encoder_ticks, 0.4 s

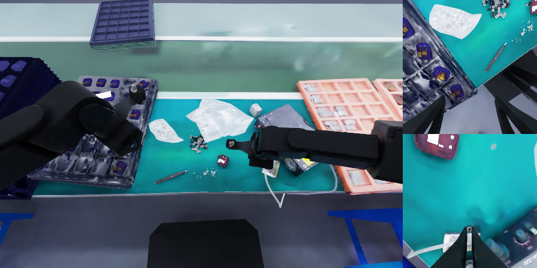R joints -43 40 88 -99 -33 4 70, 448 -174 48, 20 -8 -98, 95 -25 21, 5. L joints 33 -48 -54 121 52 18 -88, 444 196 202, 13 -11 -98, -64 -76 0, 63. Torso joints 11. Base. Camera 221 22 603, 50 -3 -87, -5 -100 1
1564,2505,3046,917,1668,2094,2840,5,2425,1498,1434,3428,2640,2257,1046,63,11,0,0,2048

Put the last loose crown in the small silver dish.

1602,2569,3032,879,1686,2030,2821,2,2425,1498,1434,3428,2640,2257,1046,63,11,0,0,2047
